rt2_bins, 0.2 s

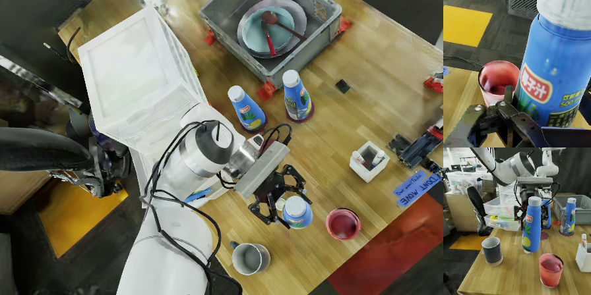R 539 -107 185, -53 -64 -55, -80 60 7, 67. Camera 467 -203 979, 26 35 -90, 11 -94 -33

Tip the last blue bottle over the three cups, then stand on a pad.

0 146 130 117 131 90 110 171
